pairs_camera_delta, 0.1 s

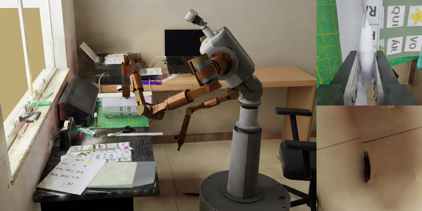R 157 301 2723, -22 91 36, 16 -33 93, 84. L -189 -57 2217, -3 70 71, -5 -71 70, 8. Base. Camera 863, 0 -94 -34

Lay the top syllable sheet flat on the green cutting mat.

R: position x=+0 y=+0 z=+0 rotation rx=+0.1 ry=+0.0 rz=+0.1 | L: position x=+2 y=+38 z=-17 rotation rx=+5.3 ry=-0.3 rz=+0.3 grip=-8 | base forward=+0 left=+0 turn_left=+0.0
